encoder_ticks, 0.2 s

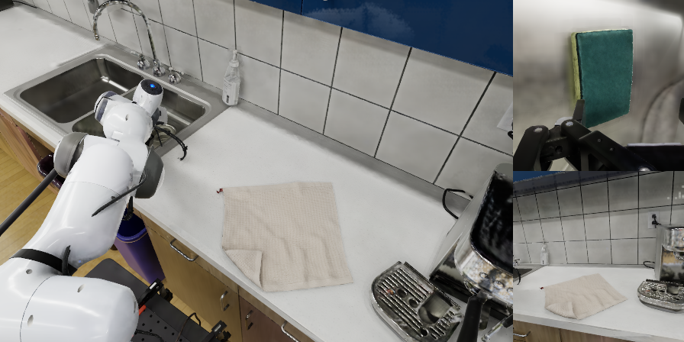R joints 29 81 25 -47 5 142 21, 593 617 -59, -4 52 -85, -5 85 52, 88. Camera 2 -362 832, 58 39 -72, 56 -83 0
2381,2969,2328,1508,2110,3663,2284,88

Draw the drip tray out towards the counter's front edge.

2332,2805,2336,1332,2120,3657,2299,84
